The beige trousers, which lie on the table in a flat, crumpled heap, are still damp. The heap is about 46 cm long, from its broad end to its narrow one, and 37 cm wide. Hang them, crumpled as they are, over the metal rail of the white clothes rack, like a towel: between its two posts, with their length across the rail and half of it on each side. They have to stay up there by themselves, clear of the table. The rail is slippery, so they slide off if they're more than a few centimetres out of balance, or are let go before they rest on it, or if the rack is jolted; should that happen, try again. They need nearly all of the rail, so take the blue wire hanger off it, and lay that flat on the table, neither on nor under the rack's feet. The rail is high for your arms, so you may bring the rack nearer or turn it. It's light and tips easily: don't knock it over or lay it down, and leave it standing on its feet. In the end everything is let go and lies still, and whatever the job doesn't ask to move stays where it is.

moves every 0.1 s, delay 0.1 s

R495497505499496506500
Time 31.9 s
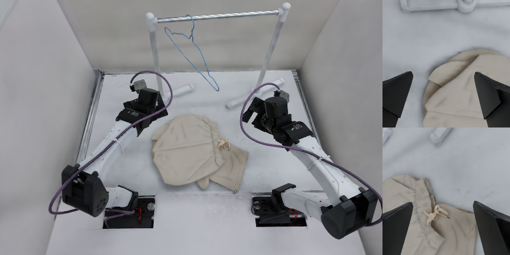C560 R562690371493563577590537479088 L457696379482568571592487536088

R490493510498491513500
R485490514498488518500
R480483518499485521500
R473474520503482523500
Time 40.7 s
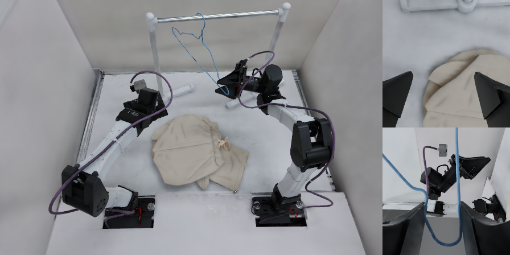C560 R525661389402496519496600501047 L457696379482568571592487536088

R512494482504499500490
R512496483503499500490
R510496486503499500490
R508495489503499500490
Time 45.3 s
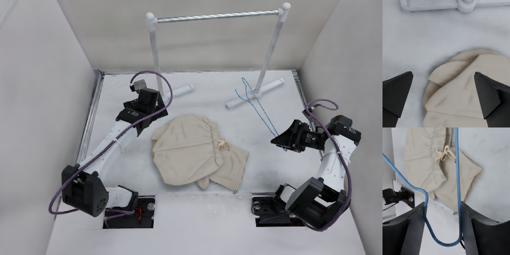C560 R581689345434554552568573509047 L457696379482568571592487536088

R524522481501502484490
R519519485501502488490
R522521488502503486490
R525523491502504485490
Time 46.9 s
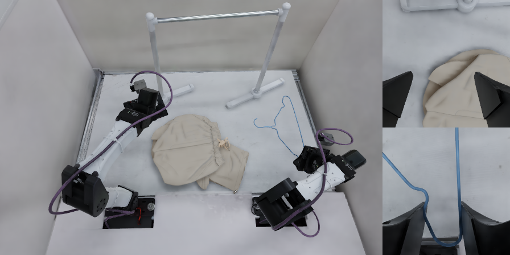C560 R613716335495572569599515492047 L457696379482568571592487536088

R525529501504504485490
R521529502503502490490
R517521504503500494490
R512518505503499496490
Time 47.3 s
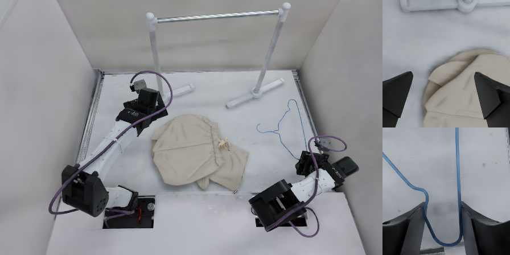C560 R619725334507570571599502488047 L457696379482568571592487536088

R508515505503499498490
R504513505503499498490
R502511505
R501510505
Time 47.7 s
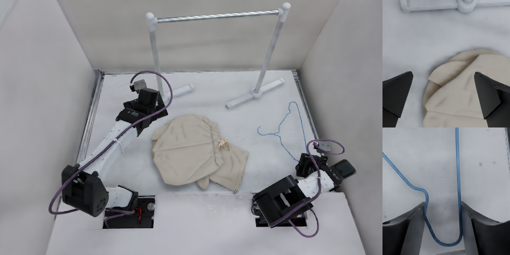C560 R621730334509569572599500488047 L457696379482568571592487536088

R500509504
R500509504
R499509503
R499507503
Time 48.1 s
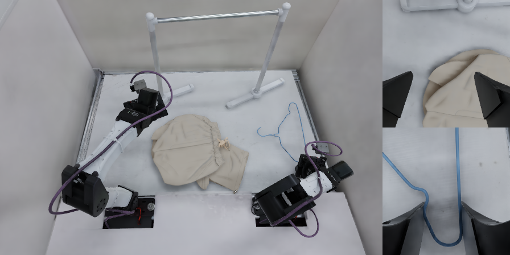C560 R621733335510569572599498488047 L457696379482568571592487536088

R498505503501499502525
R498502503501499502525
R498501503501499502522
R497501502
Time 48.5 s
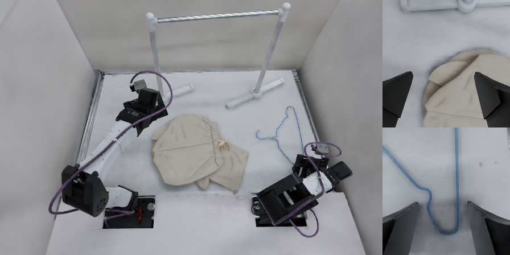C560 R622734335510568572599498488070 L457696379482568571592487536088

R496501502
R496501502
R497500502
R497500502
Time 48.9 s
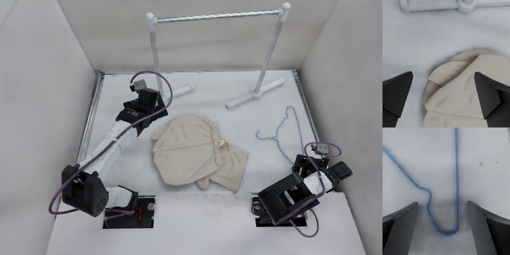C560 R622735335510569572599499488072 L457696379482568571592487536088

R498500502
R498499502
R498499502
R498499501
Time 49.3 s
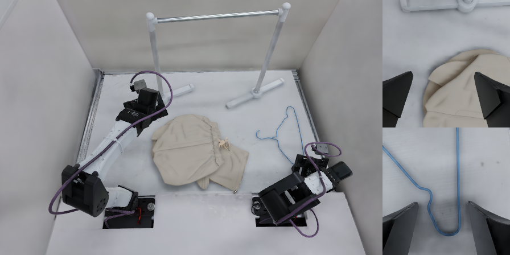C560 R622735335509569572599499488072 L457696379482568571592487536088

hold
hold
hold
R499486496
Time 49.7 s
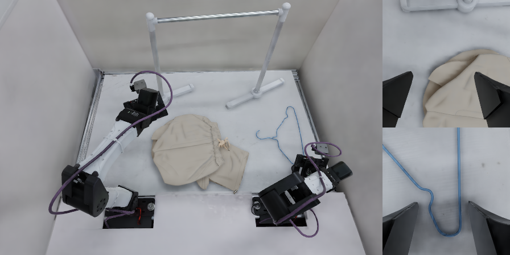C560 R621735335509568573599500488072 L457696379482568571592487536088

R499472493
R499464491
R500454491
R494455489
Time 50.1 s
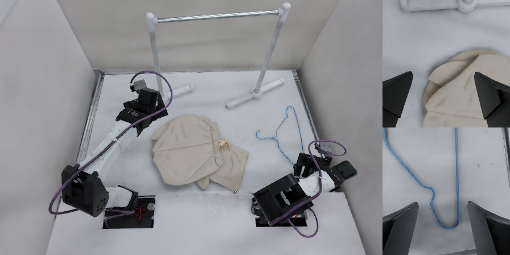C560 R621730335509568573599500488072 L457696379482568571592487536088

R490463489498498502500
R485463496500498506500
R479464503502499510500
R479468506503499510500
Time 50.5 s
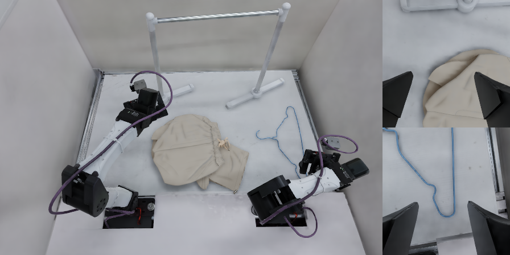C560 R621716333509567574599500488072 L457696379482568571592487536088

R476469513505500512500
R472471520506501515500
R470470525507502517500
R471466528508503517500
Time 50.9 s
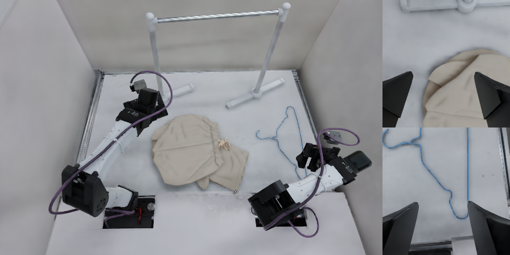C560 R615708338500564576599511491072 L457696379482568571592487536088

R474465528509505517500
R477463530509506516500
R479462532510506516500
R481460534511506515500
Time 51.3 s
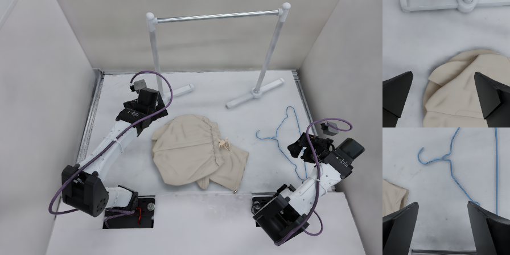C560 R606701344490560579596527492072 L457696379482568571592487536088

R483460534511507514500
R484460534511507514500
R485458535511508513500
R487457536511509512500
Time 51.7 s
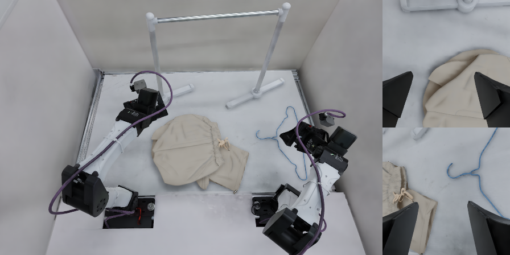C560 R595692354478550584589546495072 L457696379482568571592487536088

R488457537511509512500 L503500499
R490457538512510513500 L505501497
R491456539512510513500 L507502496
R490455540513510513500 L513504493496503501492
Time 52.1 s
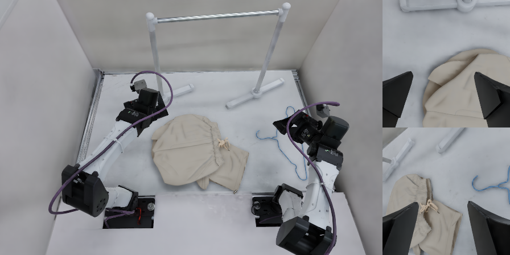C560 R586685362472542586580560497072 L458696379482568571593487535088

R489453541514510512500 L516506490492505502492
R489451541515510512500 L518507488488506502494
R490449541515511513500 L523505486487508502491
R490447541516511513500 L528504484486509501491
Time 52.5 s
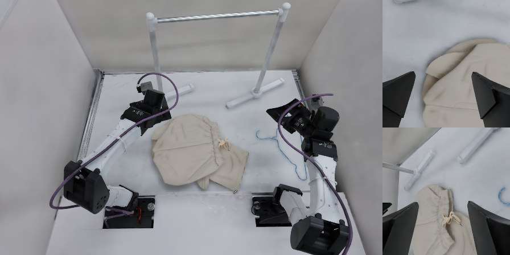C560 R578678371467534588570572498072 L462698377485573567595492531079

R490446541516511514500 L531505480486510501493
R489445540517511514500 L532507479484510501491
R489443540518511514500 L531508478484509501492
R489442540518511514500 L530508478484509502494
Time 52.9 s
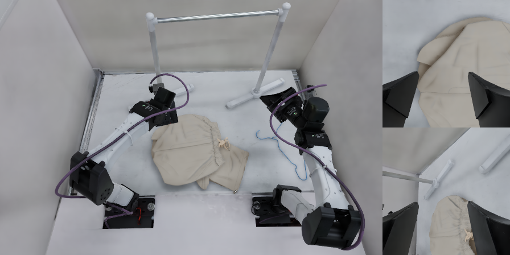C560 R570671380465524591558581500072 L472700372490581558598497521067

R489442540518511515500 L530508477484509502491
R490441539518511516500 L530508476484509502491
R490440538519511516500 L529507477483509502493
R490439537519511517500 L529507476483509502491
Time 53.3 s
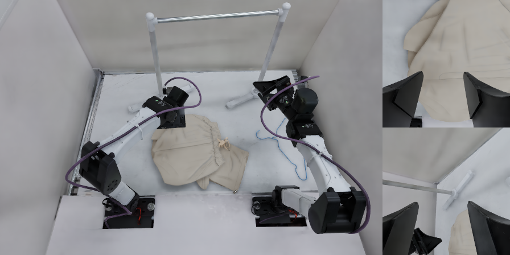C560 R562664390465513593546589504072 L482703367494588547599501510057

R489438537519510517500 L529507476483509502492
R489438536519510517500 L529507475483509502494
R490438535518510518500 L529507474483509502491
R490439533518510518500 L528506474483509502491
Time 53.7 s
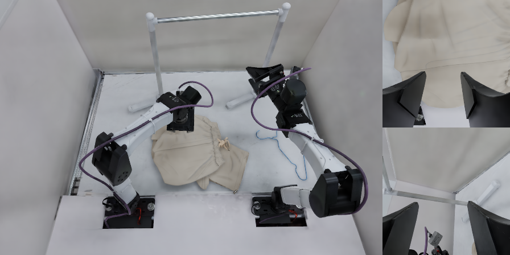C560 R554655401467501594533594510072 L491705362497594534600503500048

R490438532518510519500 L527507473483509502493
R490439532518510519500 L527506473482510503491
R490440531517510519500 L527506473482510503491
R493443529517510519500 L525506474483510503494
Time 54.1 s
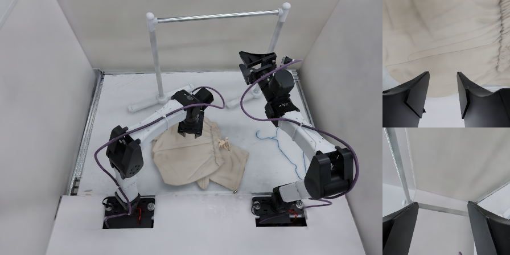C560 R545646411470489595519597517072 L501707357499598521599503490036

R499450520514509515500 L516504477486508503500
R503454516513509514500 L512502478488508503492
R505457513512509512500 L509500481489507503492
R503458512512508512500 L510500483490507503493
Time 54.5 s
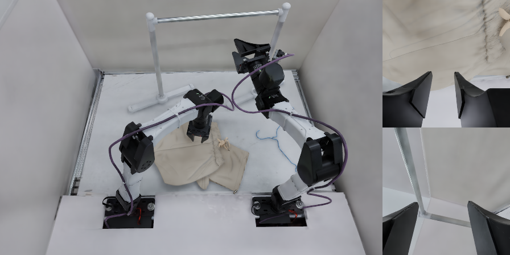C560 R540639418475479594507597523072 L508709353499599511598503483028

R502463511511507510500 L509501484490506503500
R504468509509507509500 L506502484491505503500
R506470507508507508500 L504501485492505503500
R507470505508507508500 L502499487493504503500
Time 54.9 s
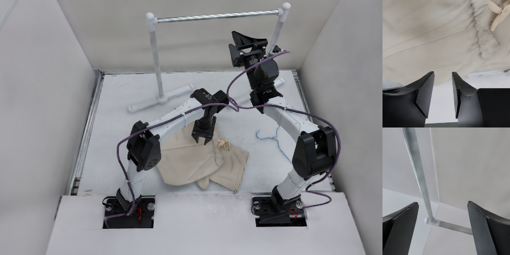C560 R537635422478473594501596527072 L512710351499600505598502478025

R507470504508506507500 L503499488493504502500
R506472505508506507500 L503499488493504502500
R506473505508506507500 L503500488493504503500
R508476503507506506500 L501499488494504503500
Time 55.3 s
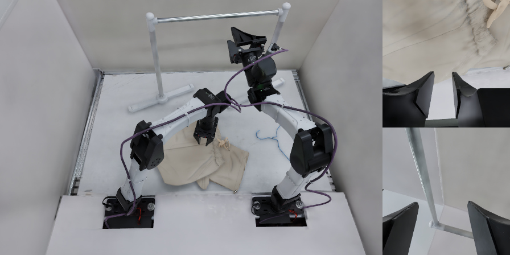C560 R535632424480471593498595530072 L513710349498600502597502476025

R509478501506506505500 L500499489495503502500
R511478499506506504500 L497498490496503502500
R511477499506505504500 L496498491496502502500
R510477499506505504500 L496498491497502502500
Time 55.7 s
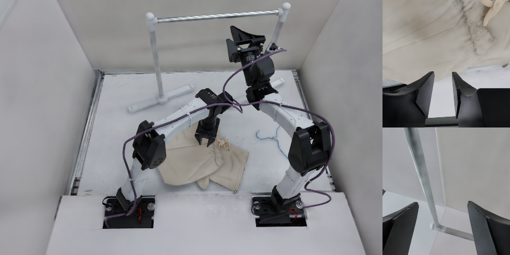C560 R535632424481470593497595530072 L514710349498600500597502475025

R510478499506505503500 L496498491497502502500
R509481499505505503500 L497498493497502502500
R507489499503503502500 L498498494
R504497500 L499499497
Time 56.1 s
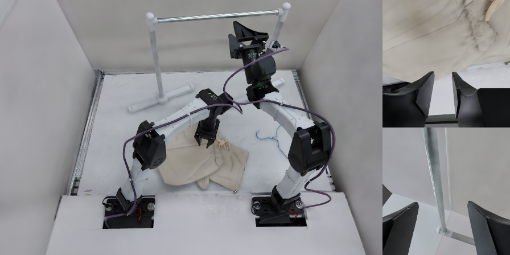C560 R537628424484465593495594534072 L514710347497600498596503474025

hold
hold
L501501501
L501501502
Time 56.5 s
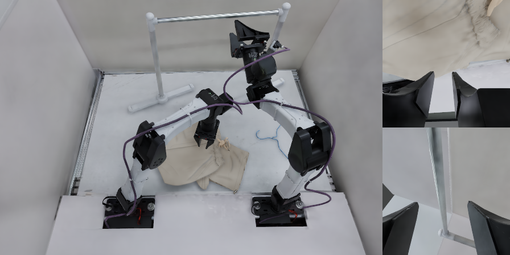C560 R537626424487464592494593535072 L513709346496600497596503473025

hold
hold
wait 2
R489496507 L500509500
R478491513 L499517500
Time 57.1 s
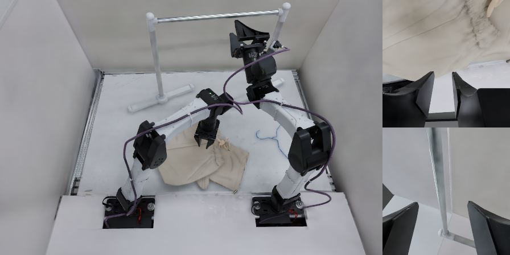C560 R537626424487464592494593535072 L513710346496600497596503473025

R469487519 L499526499
R465491521 L498527499
R474501517496501498500 L501517501502500497500
R482505517495502497500 L503514503503500496500
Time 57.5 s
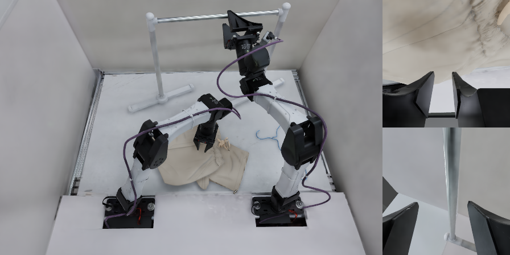C560 R529619428485461591492592539072 L512718345493600494596505473025

R487506517495502497500 L503512503503500496500
R490504514496502498500 L502508502503500496500
R488505513497501498500 L502508502503499497500
R488507512496501498500 L502507502503499497500
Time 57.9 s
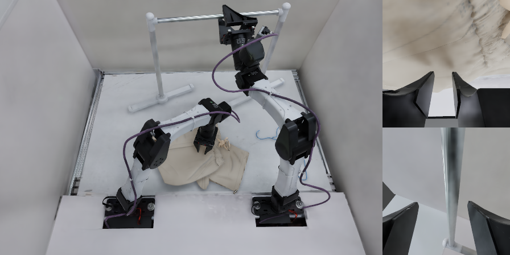C560 R526618432486462591493592538072 L512723345494600495596505473024

R488506512497501498500 L501507501503499497500
R490507510497501498500 L500504501502499497500
R491507508497500499500 L500503501502499497500
R491506508497500499500 L500503501502499498500
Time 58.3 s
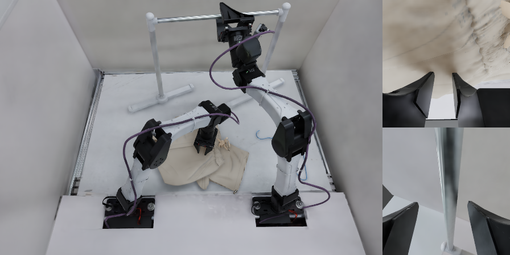C560 R524618435486462592494593537072 L513726346494600495596504473024

R490504509 L500505500
R490503509 L499508500
R490505508497500499500 L499508500
R492508506497500499500 L499508500
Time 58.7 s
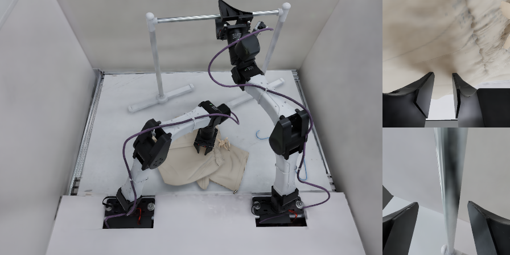C560 R523616437487462591494592538072 L513726346495600496596504473024

R493509504497500498500 L499508500
R494509503497500499500 L499508500
R494508503497500499500 L499508500
R494508503497500499500 L499508500
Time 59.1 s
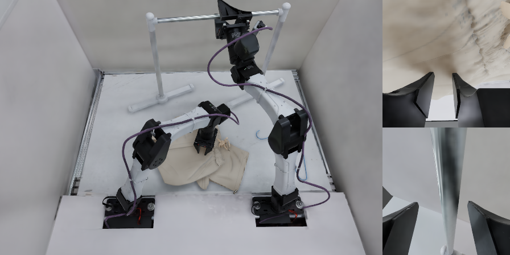C560 R523617437486462592494593537072 L513726346495600496596504473024

R494507503 L499508500
R496505502 L499507500
R499502501 L499507500
L499507500
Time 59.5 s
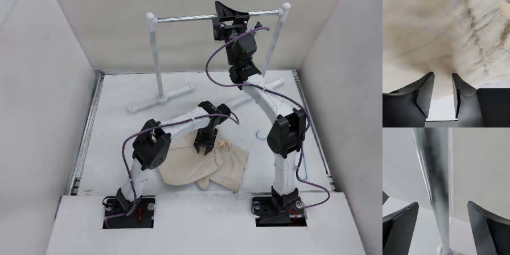C560 R521619438486465592495593535072 L513726346495600496596504473024

R502497499 L499508500
R501497499 L499507500
R501497499 L499507500
R501497499 L499507500
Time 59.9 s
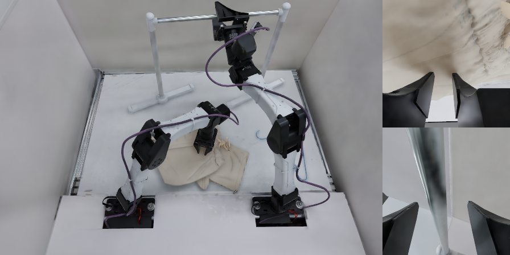C560 R521619438486465593495594534072 L513726346496600497596503473024

R501498499 L499507500
R501498499 L499507500
L499507500
L499507500
R501499499501500500460 L499507500500499500476
R501499499501500500460 L499507500500499500476
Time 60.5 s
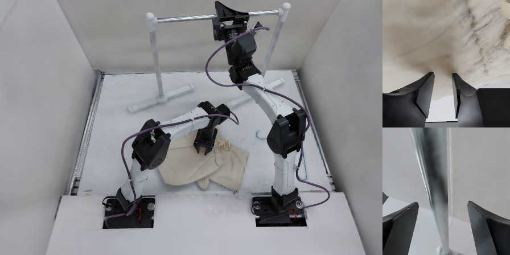C560 R521619438486465593495594535066 L513726346496600497596503473021

R501499499500500500460 L500507500500499499483
R501499499500500500466 L500506500501500500491
R501499499500500500471 L499505500501500500491
R501499499500500500486 L500505500501500500491
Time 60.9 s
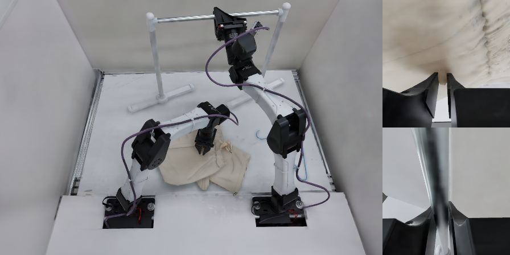C560 R521619438486465593496594535015 L513727345496600496596503473010

R501499499500500501486 L500505500
R501499499500500501486 L500505500
L499493500
L500482500
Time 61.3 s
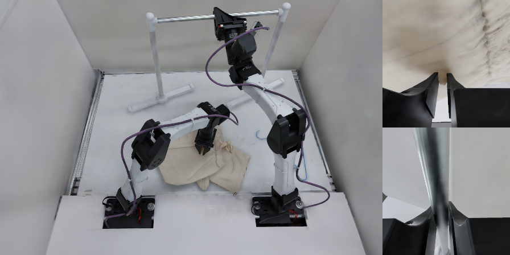C560 R521619438486465593496594535015 L513727345496600497596503473010

L498467499
L497456498
L495453497
L493464495
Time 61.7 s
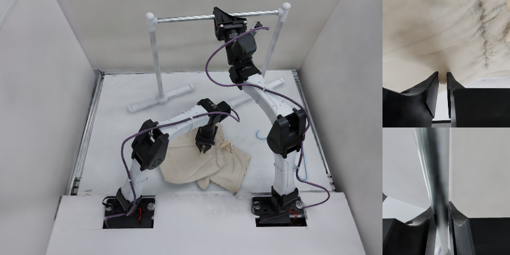C560 R521619438486465593496594535015 L513721346497600497596502473009

L491466493
L491467493
L490464493
L490465493
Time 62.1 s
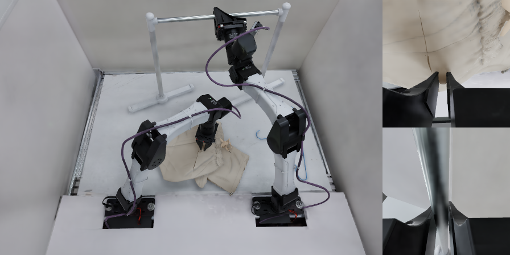C560 R521619438486465593496594535015 L513716346497600497596502473009

L490468493
L491470493
L491471494
L492472494
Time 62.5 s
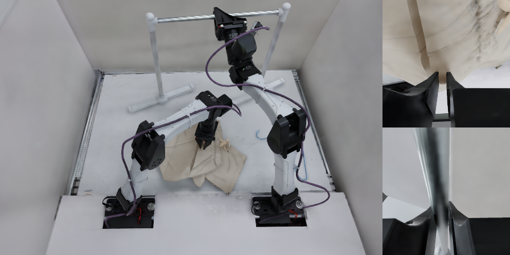C560 R521619438486465593496594535015 L513711346496600497596503473009

L492472494
L493475495
L493478495
L494481495
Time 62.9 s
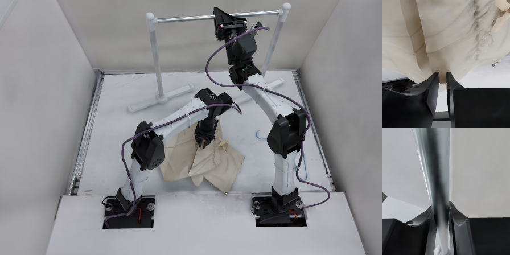C560 R521619438486465593496594535015 L512708345496600497596503473009

L494483496
L494483496
L494483496
L495484496
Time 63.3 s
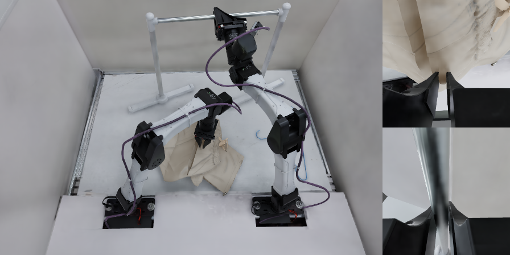C560 R521619438486465593496594535015 L512707345496600496596503473009

L496487497
L497490498
L498493499
L500497500
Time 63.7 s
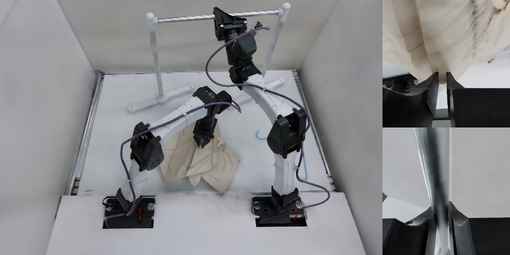C560 R521619438486465593496594535015 L511704344496600496596503473009

hold
L502503501
L502503501
L502503502
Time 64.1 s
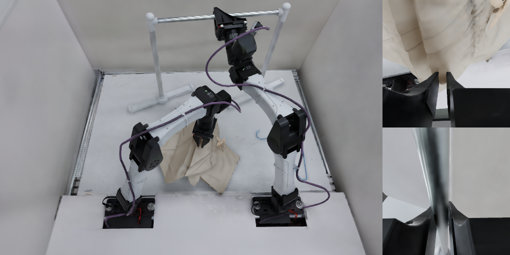C560 R521619438486465593496594535015 L510703344496600497596503473009

L502502502
L502503501
L502502502
L502502502
L502502502
R500500500500500501509 L497489498497499492492
L492476494495498485492
L487463491493497478492
L482453488492496473492
L482449487492495471492
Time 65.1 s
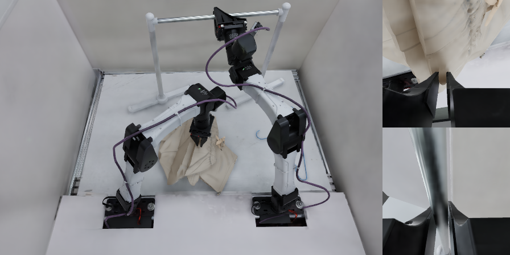C560 R521619438486465593495594535015 L509697343507600495597492475009

L485452486491496471492
L493469488492498479492
L495471490492498479492
L494469490491497479492
